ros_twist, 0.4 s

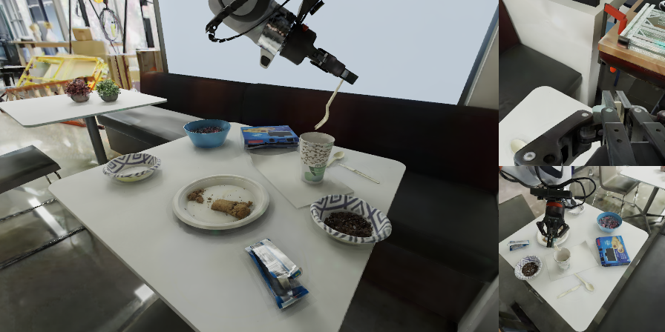R 451 -128 276, -74 -47 -48, -54 84 0, 9. Camera 268 471 345, 55 -70 -45, -79 -62 0

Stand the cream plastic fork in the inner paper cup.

twist: {linear: {x: 0.026, y: 0.002, z: -0.119}, angular: {x: -0.16, y: 0.34, z: -0.10}}
gripper: {position: 0.000}
